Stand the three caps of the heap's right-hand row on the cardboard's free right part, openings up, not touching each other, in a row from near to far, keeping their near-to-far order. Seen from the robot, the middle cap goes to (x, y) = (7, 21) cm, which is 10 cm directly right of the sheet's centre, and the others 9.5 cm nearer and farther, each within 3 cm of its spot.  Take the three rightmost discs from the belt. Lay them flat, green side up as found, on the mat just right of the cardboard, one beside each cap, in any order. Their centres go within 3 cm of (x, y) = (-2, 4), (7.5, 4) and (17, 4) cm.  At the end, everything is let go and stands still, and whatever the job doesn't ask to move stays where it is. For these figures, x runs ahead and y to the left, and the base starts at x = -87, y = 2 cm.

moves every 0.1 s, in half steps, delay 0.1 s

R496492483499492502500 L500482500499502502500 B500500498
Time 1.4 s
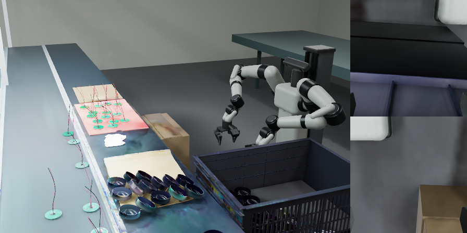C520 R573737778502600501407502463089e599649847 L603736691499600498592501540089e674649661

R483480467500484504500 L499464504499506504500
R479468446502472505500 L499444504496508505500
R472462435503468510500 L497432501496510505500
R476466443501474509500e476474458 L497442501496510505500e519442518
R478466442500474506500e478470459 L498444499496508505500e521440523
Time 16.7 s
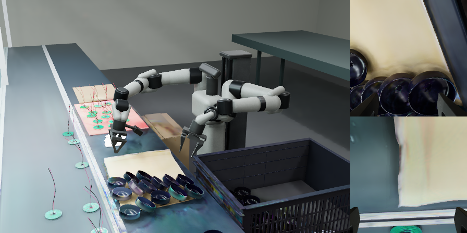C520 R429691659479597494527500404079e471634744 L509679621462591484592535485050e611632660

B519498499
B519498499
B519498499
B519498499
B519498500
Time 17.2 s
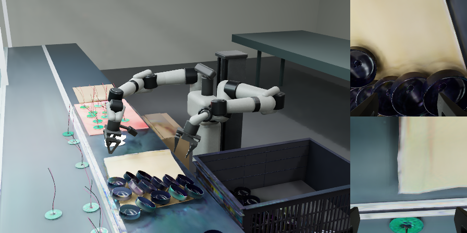C520 R423691657478597494527500404079e465634742 L503679620462591485592535485050e605632658

B519498500
B519498499
B519498499
B519498499
B519498500
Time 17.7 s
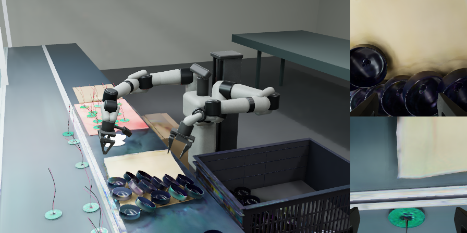C520 R417691656478597494527500404079e459634741 L497679618462591485592535485050e599632656

B519499500
B519499499
B519498499
B519498499
B519498499
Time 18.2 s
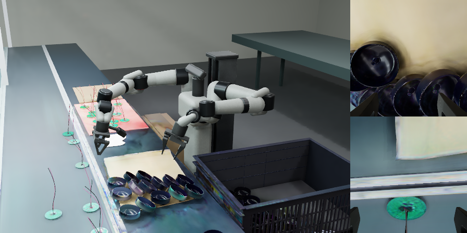C520 R412691654478597494527500404079e454634739 L492679616462591485592535485050e594632654

B519498500
B519498500
B519498499
B519498499
B519498499
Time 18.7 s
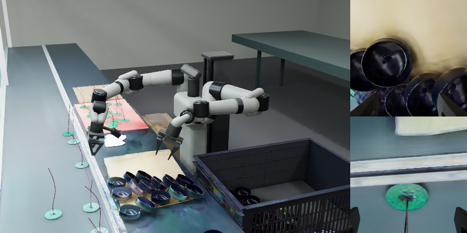C520 R405691652478597494527500404079e448634737 L485679615462591485592535484050e587632653

B519498500
B519498500
B519498499
B519498499
B519498499
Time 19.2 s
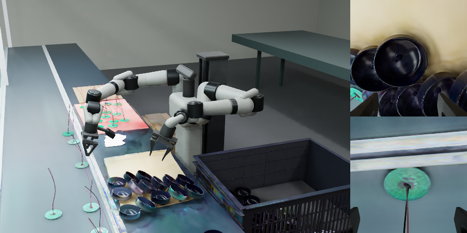C520 R399691651478597494526500404079e442634736 L479679613462591485592535484050e582632651

B519498499
B514499500
B509499500
hold
hold
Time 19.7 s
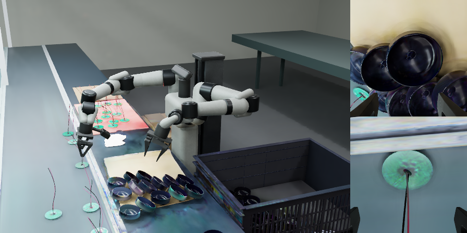C520 R394691650478597494526500404079e437634734 L474679612462591485592535484050e577632649

hold
hold
R500514500 L490510498498500506474
R500528500 L478520496497500509474
R500552500 L472530496496500511486
R496570501 L468532501496502511500
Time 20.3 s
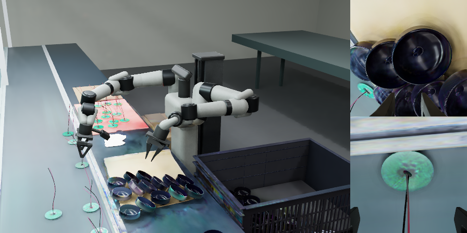C520 R394694650478597494526500403079e437635734 L472680610458589482590540484022e576632649

R501564498 L468532501496502511500
R502550494 L468532499494500511500
R500530494 L470534500495500509500
R502522494 L470536502497502508500
R499518497 L473536499
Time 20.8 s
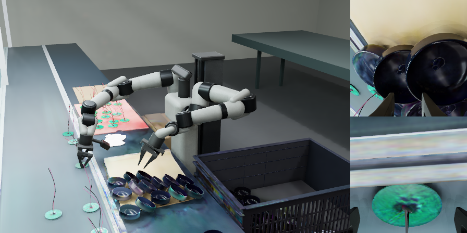C520 R394705649479598494527500404079e435640734 L464688609449583478586548482023e573631646

R497518501 L476536496
R498514499500500500493 L484530492
R499512497498500499493 L487526495
R500510500500500500469 L492516497500500500477
R499508502500502500473 L499508497498498499477
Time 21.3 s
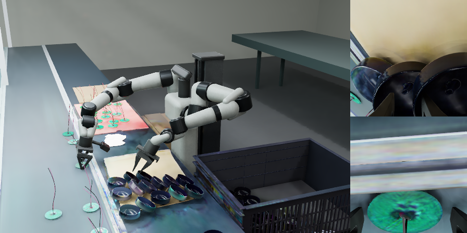C520 R393707649479597493527499404067e435641733 L459694608448583479585549481017e567628642

R499508502500502500484 L501504498498498499489
R499508502500502500490 L502504501
R501510503500500500490 L501504503
R501508503500500500490 L501504503
R503494503 L504490506
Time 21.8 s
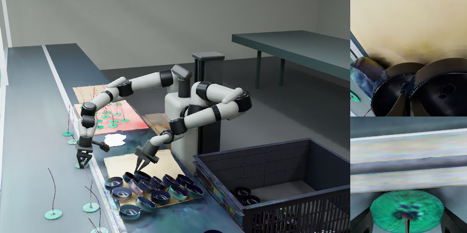C520 R393707649478597493527499404055e435640734 L459694607448582478585549481004e567628642

R506480502 L506476513
R509448505 L511448521
R511420506 L516426527
R506436502 L507440515
R502470501 L502478505
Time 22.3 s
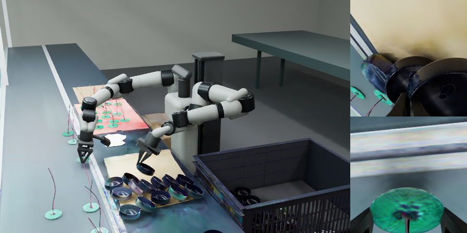C520 R394699650478597493526499403055e435637735 L461685612449583478586548481004e571630645

R503496503
hold
hold
hold
hold
hold
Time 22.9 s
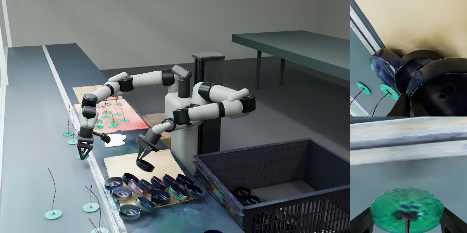C520 R394696650478597493526499403055e436635736 L461683612448582478585549480004e572631646

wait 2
R515498512500502500490 L506502517505502493497
R528496523502506501490 L514506533507502486497
R541486534500510500490 L518506551507502481497
R544478542499512502490 L517504557508502479497
R544480544499510502490 L517504553508502479497
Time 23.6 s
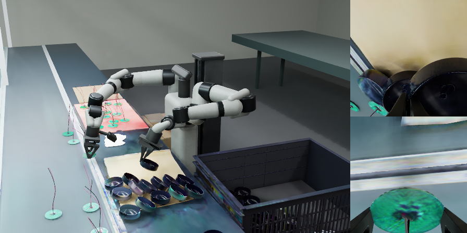C520 R403696655479598495523500403055e436632742 L465687620459590484590539482004e573631646

R542484543499512504490 L515500546507500481497
R546484544497512503490 L516502550507500481497
R550482544497512501490 L517502553508502479497
R526484527497508501490 L507500534503502486497
R525500526497508503490 L509502539504502484497
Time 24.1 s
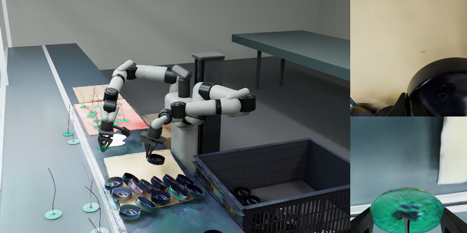C520 R416694666479598498516501401055e440623755 L470688632475597491596523484004e572630646

R538516531497512501490 L518508556508500477497
R540516531500510500490 L517508557508502479497
R519524511 L517516553508502477497
R504542506 L518526556510502472497
R501536504 L511520540508502479497
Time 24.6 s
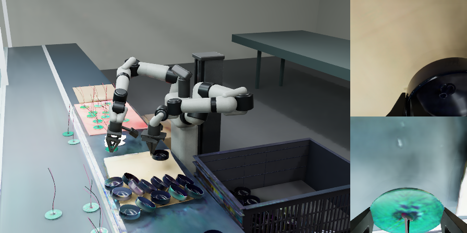C520 R424698672479598499510501401055e443620759 L474690643491600497598508485004e570629644

R504524495 L504528523503502492497
R497516490 L503542514
R497512490497500503523 L502542511
R498506495497500501523 L498528506
R499480491497500501517 L494510498497500501521
